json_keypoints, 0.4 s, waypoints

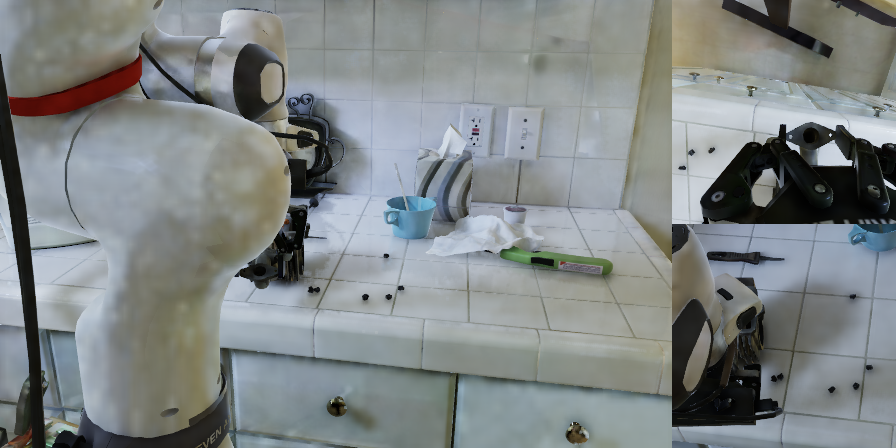R 354 73 74, -2 0 -100, -28 96 1, 59. Camera -369 -282 429, 89 30 -34, 32 -95 0
{"arm": {"points": [356.8, 73.4, 194.1, 365.1, 35.4, 73.9, 343.2, 111.2, 74.3]}}

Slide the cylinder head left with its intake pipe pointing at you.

{"arm": {"points": [358.3, 93.8, 197.4, 363.6, 75.2, 77.4, 353.1, 112.4, 77.4]}}
